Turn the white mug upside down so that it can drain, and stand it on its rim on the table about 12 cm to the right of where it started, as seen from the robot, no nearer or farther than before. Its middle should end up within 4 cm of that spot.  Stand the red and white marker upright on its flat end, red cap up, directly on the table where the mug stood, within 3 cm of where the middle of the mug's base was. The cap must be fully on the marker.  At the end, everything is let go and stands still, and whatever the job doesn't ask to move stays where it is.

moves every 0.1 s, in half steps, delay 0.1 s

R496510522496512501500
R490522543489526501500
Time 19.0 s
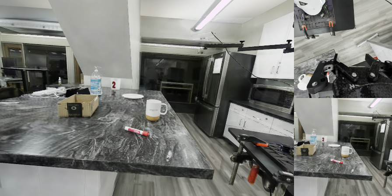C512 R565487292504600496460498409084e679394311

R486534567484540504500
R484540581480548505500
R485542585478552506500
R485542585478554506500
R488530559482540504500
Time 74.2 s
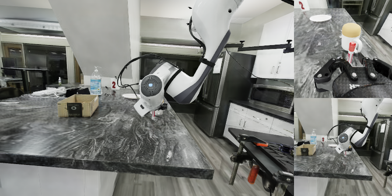C512 R515551417513547587599500486045e577429330

R491504504
R491502504
R493500502
hold
hold
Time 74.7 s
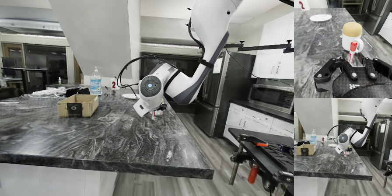C512 R514552417512547587599500486045e577430330

R499494487501500498522
R498486477501500498522
R494468453501500498519
R493450434501500498511
R496422416
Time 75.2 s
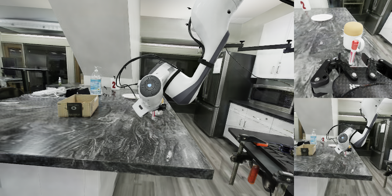C512 R512551415511547587599501487066e577429329

R505402404
R519420422499506496500
R531444446497506495500
R539470469496508493500
R543486485496508493500
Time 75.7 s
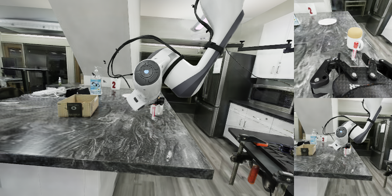C512 R507540404508546589599504490067e581423324

R539492488496508493500
R537490487496506493500
R528488487497506495500
R518488488
R508492492
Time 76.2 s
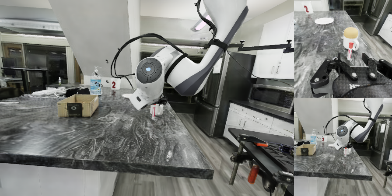C512 R511539403512547588599501486067e582421324

R502496494
hold
R498504501
R497504503
R495504503
R495504503
R495504503
R495504503
R495504503
R495504503
R495502503
R495502503
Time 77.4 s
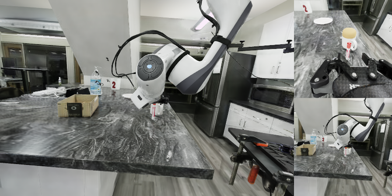C512 R513538402512547587599500486067e583419324

R495500503
R495500503
R497500503
hold
hold
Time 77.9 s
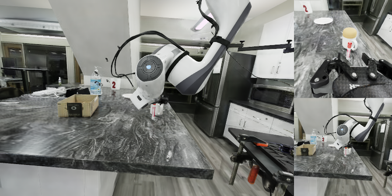C512 R512538402512547587599500486067e583420324

hold
hold
hold
hold
hold
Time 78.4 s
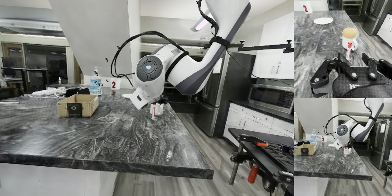C512 R512538402512547587599500486067e583420324

done
